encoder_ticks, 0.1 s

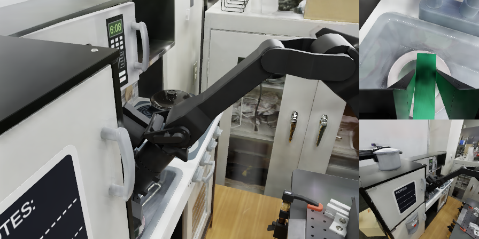R joints 12 130 86 -9 -4 -7, 532 131 -4, 55 20 -81, 36 -93 1, 25. Camera 237 537 477, 30 -81 -50, -94 -35 0
2190,3532,3024,1941,1998,1966,25

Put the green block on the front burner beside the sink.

2152,3434,2907,2024,2000,1972,0
